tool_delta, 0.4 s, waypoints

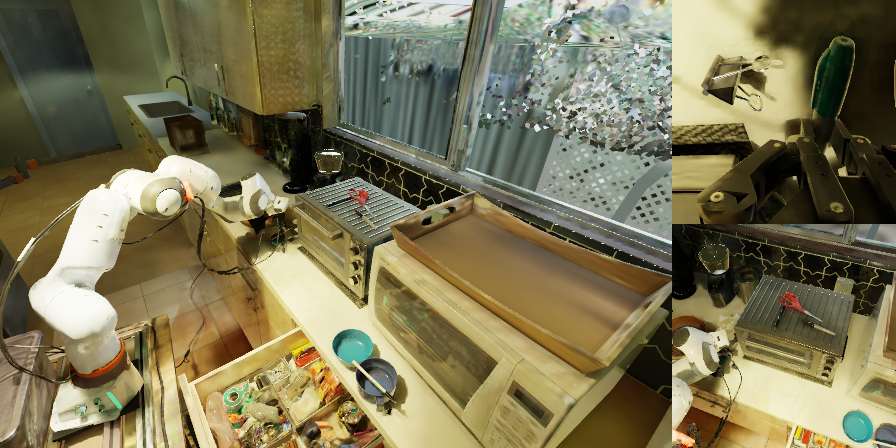R -204 807 1204, 37 92 15, -47 5 88, 22. Camera 822, 0 52 85, 100 0 0

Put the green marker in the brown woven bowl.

R498501503501499501478
